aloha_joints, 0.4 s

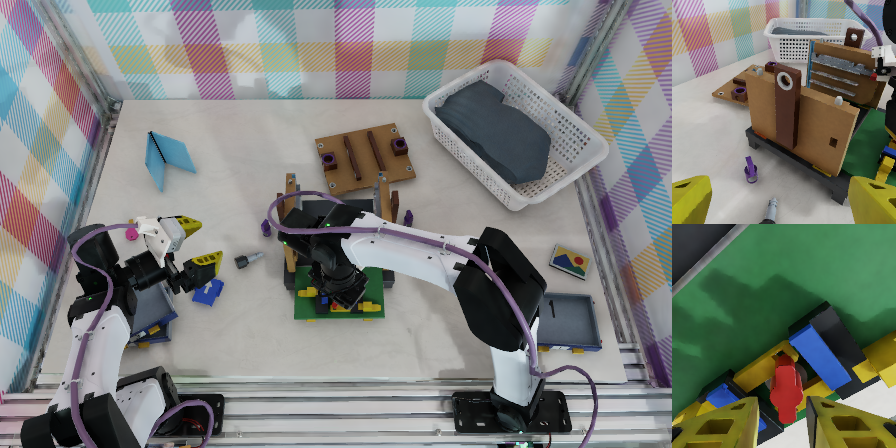R joints 57 110 85 -63 2 93, 202 -2 82, 3 0 -100, -59 -81 -2, 23. L joints 18 55 23 -2 68 32, 259 226 189, 59 -78 -21, -80 -60 1, 69. Camera -159 -6 967, 50 1 -87, -1 -100 -1
[0.315, 0.955, 0.405, -0.036, 1.187, 0.554, 0.74, 0.994, 1.925, 1.480, -1.103, 0.026, 1.630, 0.25]

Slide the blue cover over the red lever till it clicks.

[0.315, 0.955, 0.405, -0.036, 1.187, 0.554, 0.74, 0.994, 1.906, 1.523, -1.164, 0.020, 1.631, 0.25]
